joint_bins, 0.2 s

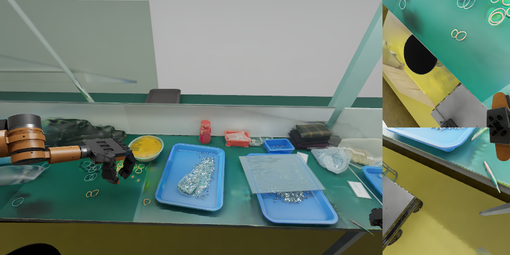R joints 66 -87 73 89 -72 -93 -41, 430 -705 855, 44 31 -84, 11 91 40, 41, tips -97 -77 146, -98 -117 150, -76 -136 147, -38 -90 42, -19 -109 34. L joints -134 -22 -31 105 -36 -18 136, 580 299 935, -40 4 -92, 91 -8 -40, 48, tips -96 74 149, -102 123 152, -77 141 150, -38 91 41, -19 109 34. Torso joints 583. Base. Camera 93 2 1553, 81 0 -59, 0 -100 0

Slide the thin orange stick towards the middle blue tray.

161 111 141 139 152 95 93 70 128 128 128 127 127 128 127 127 129 128 128 128 128 128 128 128 128 128 128 128 128 128 80 128 128 128 128 128 128 128 128 128 128 128 128 128 128 128 128 128 128 128
